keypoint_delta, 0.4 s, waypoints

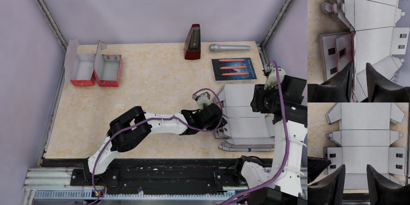R 377 738 401, 1 71 70, 100 -1 -1, 34. L 274 893 392, 64 59 49, 68 -73 0, 21. Camera 969, -3 87 49, 100 4 0

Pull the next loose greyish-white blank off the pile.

R500500500496500500505500500 L512516500502500499495506499
